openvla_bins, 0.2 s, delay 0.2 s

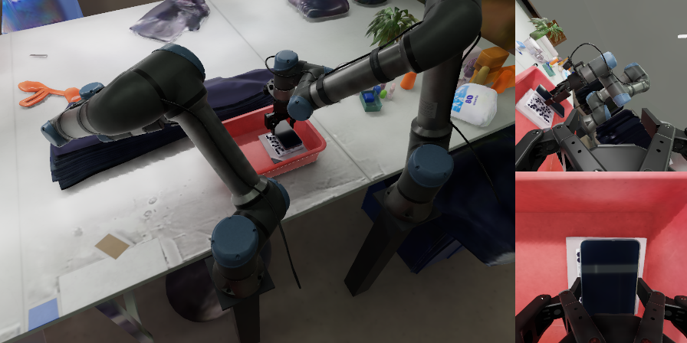R 95 -160 1276, 2 63 78, 91 -34 25, 76. L -205 -201 1071, 97 -23 -5, -9 -13 -99, 87. Camera 964, -1 -63 -78

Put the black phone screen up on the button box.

128 140 142 128 128 128 101 128 128 128 128 128 128 255
